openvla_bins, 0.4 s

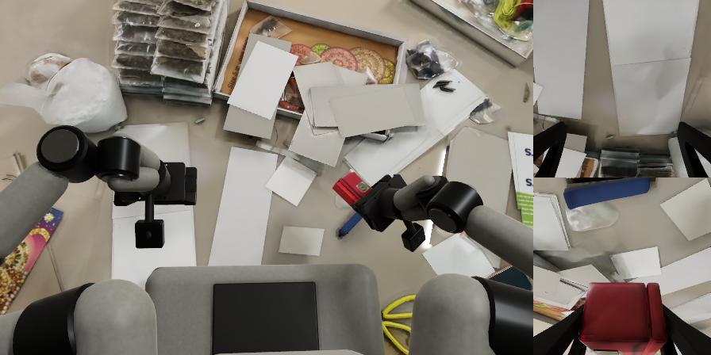R 207 48 849, -32 -1 95, -74 62 -24, 49. L -193 33 740, -8 30 95, -100 1 -8, 89. Camera 999, 6 -32 -95

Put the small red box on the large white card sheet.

96 131 125 130 114 92 22 128 128 128 128 128 128 252
